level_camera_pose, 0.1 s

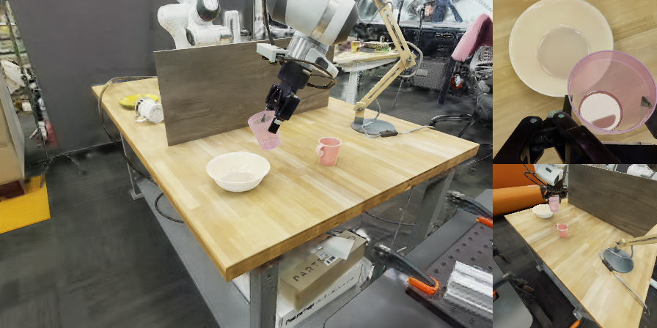R 51 292 741, -45 88 -11, -20 2 98, 68. Camera 421, -1 48 88, 100 2 0
R513573435455588489480502598068

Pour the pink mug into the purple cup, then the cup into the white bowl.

R511571425465594492477500597029
